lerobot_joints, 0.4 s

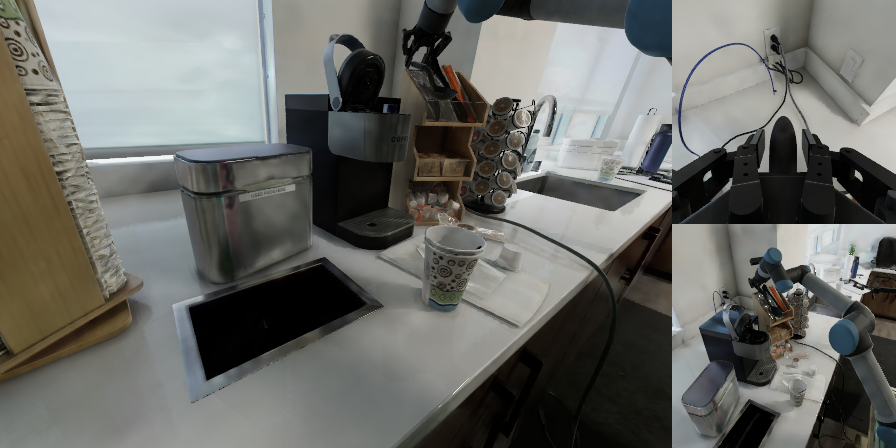R joints -201 -48 32 -120 -97 6, 885 -222 428, 63 -37 -68, -50 -86 0, 37. Camera 279 493 305, 74 -54 -40, -58 -81 3
{"j1.pos": -200.6, "j2.pos": -47.7, "j3.pos": 31.6, "j4.pos": -120.2, "j5.pos": -97.0, "j6.pos": 6.5, "grip.pos": 43}

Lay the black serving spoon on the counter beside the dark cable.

{"j1.pos": -200.6, "j2.pos": -47.7, "j3.pos": 31.8, "j4.pos": -120.5, "j5.pos": -97.0, "j6.pos": 6.5, "grip.pos": 0}
